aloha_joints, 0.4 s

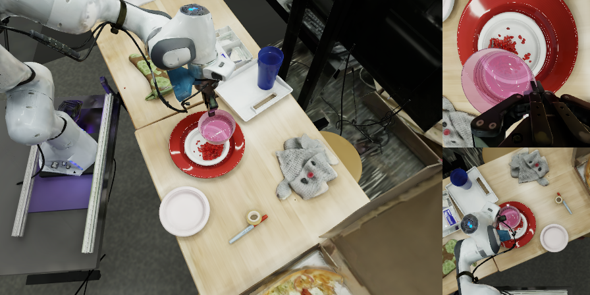R joints 8 -4 -2 -135 -19 132 3, 505 13 105, 6 -22 -97, -25 94 -23, 4. Camera 504 -529 915, 3 45 -89, 100 -7 -1
[0.145, -0.075, -0.035, -2.351, -0.324, 2.297, 0.059, 0.04]

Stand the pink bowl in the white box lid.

[0.192, 0.046, 0.014, -2.220, -0.325, 2.265, 0.117, 0.00]
